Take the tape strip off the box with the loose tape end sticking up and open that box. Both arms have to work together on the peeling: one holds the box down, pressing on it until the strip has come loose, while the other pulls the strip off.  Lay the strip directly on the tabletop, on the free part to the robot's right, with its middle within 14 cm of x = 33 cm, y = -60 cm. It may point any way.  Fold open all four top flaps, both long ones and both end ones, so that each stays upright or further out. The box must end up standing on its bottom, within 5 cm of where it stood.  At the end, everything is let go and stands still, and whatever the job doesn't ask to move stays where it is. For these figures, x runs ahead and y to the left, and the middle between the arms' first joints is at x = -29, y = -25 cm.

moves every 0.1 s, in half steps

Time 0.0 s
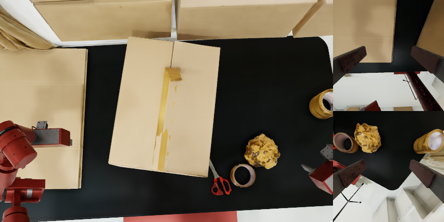C579 R615754264496597523578489561094e657731235 L409752275502600501600498503094e385727241

R495492504503498503460 L498490507503502500460
R494484508507500508460 L497478515506504498460
R492482509508500509468 L499474517506506498460e466464500
R491482511505500509487 L499472517507506499460e459458498
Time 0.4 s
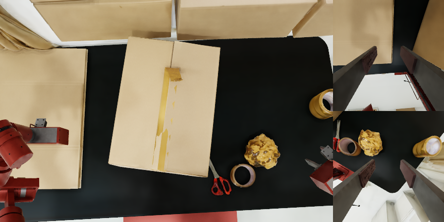C579 R613751265491596527578490562051e657731235 L409748278504600504600496499039e381723241

R492482512505500509494 L493472516507506499460
R492482512508500509500e513492494 L496474517506506498469
R492480509508500509500e513492494 L497474518506506498485
R498488507504502505500 L499482511e476472497
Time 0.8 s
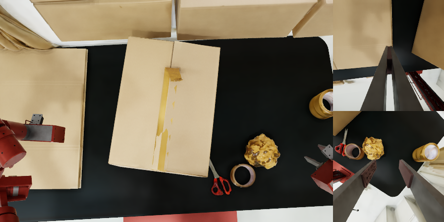C579 R610748267485594531577491563048e659730235 L409744281505600508600495494000e378718241

R498488507504502505500 L499482511504502499500e474470494
R495484510507500508500 L496476514507504499500
R492482512506500510500 L497472518509504498500
R492482512505500509500 L497474518506506498500
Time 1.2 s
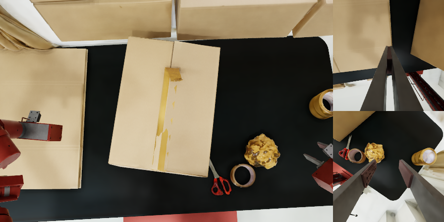C579 R608745268480592535577492564047e659730235 L408740283507599511599494490000e375713241

R492480509507498508500 L496474517507506499500
R492480509508498509500 L497472518507504499500
R494480511506500510500 L497472518506506498500
R498488507502502506500 L499482511504504499500
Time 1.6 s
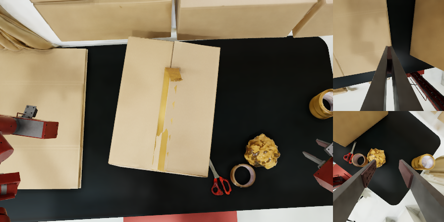C579 R606741270475589538576494565047e660730234 L408735286509599515599493485000e374710242

R501496504 L500494503
R503498503
R504498502
R504498502
R505498503
R503498503
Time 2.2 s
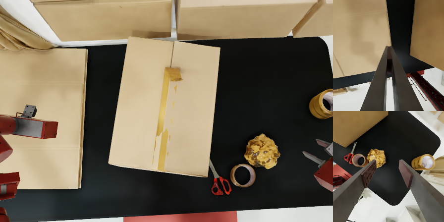C579 R606741270474589538576494565047e660729234 L408735287509598515599493485000e375709242

hold
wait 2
L509500508502502496500e504502502
L536502530505508490500e518506508
L571504555511518485500e535512520
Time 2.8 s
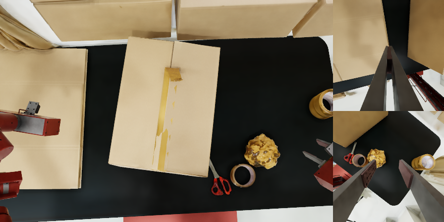C579 R606741270474589538576494565047e660729234 L413734291514597518598489481000e377710243

L603506577516524481500e555516527
L629506595520530477500e569518531
L648502605524534476500e583520532
L658500607530534477500e593520528
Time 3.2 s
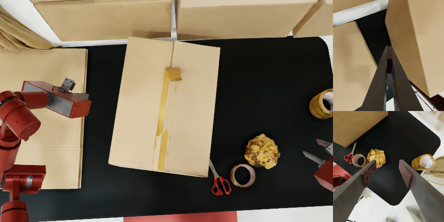C579 R606741270474589538576494565047e660729234 L441735312535589528588480456000e392714249

L662498606533534480500e597518524
L660496597535534486500e601514519
L657494584536532490500e600510515
L648494571536530493500e593508507
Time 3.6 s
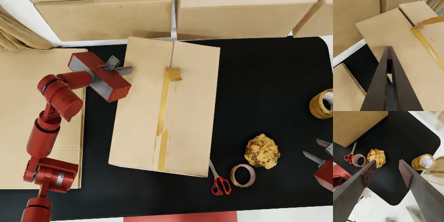C579 R606741270474589538576494565047e660729234 L474734332551576539572487432000e412717253

L629496555533526495500e584504502
L606496541528520499500e571502500
L579496527521516500500e554498498
L549496514513510500500e531498500
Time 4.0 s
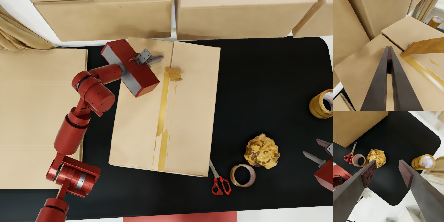C579 R606741270474589538576494565047e660729234 L494734339558568545561500421000e425718253

L520498504e511498501
L504500502
hold
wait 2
R497500503501498502500e500502500
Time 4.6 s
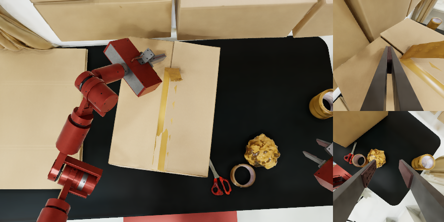C579 R606741270474589538576494565047e659730234 L495734340559567545560501420000e427718253

R487496509503494503500e494504502
R473490518505490503500e485504510
R460484527508484506500e477506517
R449478536509480511500e470510518
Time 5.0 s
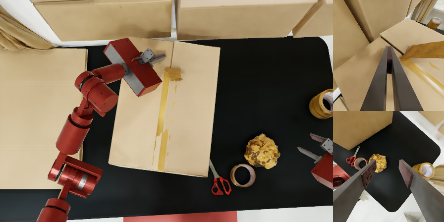C579 R600739275467586540570494571047e656731236 L495734340559567545560501420000e427718253

R440474541513476512500e464512520
R431470546516472513500e457514524
R424468552517472514500e450514525
R419464556519470516500e444514527
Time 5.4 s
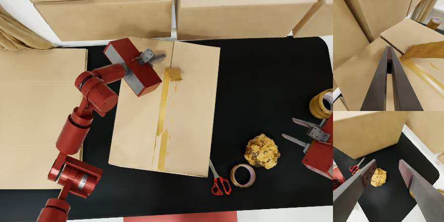C579 R585732285451577541554490583047e647733241 L495734340559567545560501420000e427718253

R415462557522470513500e438512527
R413462559523470512500e434512525
R410464558525470513500e430512523
R409466560526472512500e426512519
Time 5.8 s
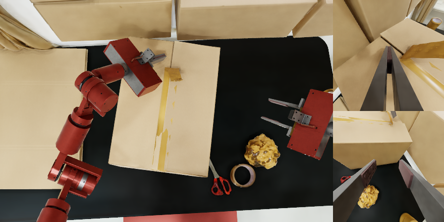C579 R567723298435564541536478591047e633736246 L495734340559567545560501420000e427718253

R408470558528474511500e425510517
R408476555528474508500e424510513
R410482551526476506500e423506508
R408488547528478505500e423506505
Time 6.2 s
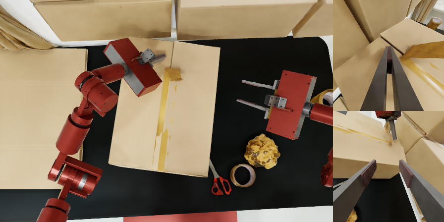C579 R548718310424551540520460589047e617737249 L495734340559567545560501420000e427718253

R409494541527480503500e425504501
R412500536524480500500e428502499
R413502530526482499500e431500496
R415506523523484499500e434500494
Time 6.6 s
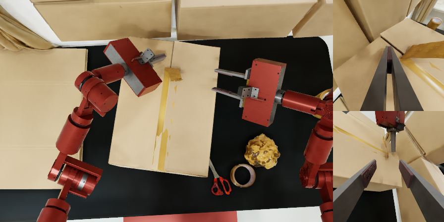C579 R529718317419544538508443582047e602738248 L495734340559567545560501420000e427718253

R421510518521486497500e440498491
R427512513520486496500e447498490
R434514506517488496500e452496491
R444512503513490497500e461498491
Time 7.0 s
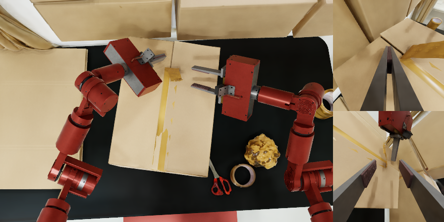C579 R515721320416541537499432573047e591738246 L495734340559567545560501420000e427718253

R454510502511492498500e469496492
R466508500509494498500e478498495
R480504498504496499500e487498498
R493500501e494498500
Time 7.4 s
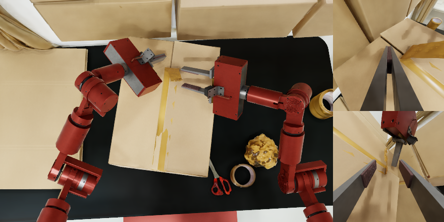C579 R509722320415540536495428569047e587737245 L495734340559567545560501420000e427718253

hold
hold
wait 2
R491506505 L501510502
R484512509 L503520503
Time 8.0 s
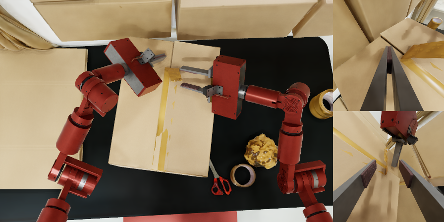C579 R508723321415540535496428570047e587737245 L495735340559567546560501420000e426718253

R482514510 L504522505
R485512510 L504520505e486500502
R487510509 L503518503498498501500e481498503
R488508508e508496506 L500516503
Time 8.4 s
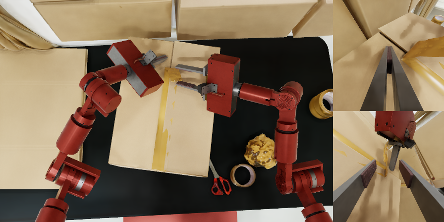C579 R505726323415540535495428569047e586737245 L496739341558567545561501421000e425719253

R488508508e511496506 L500512500
R491506508 L499510498
R490506506 L499512498
R491506505 L499514496e482504500
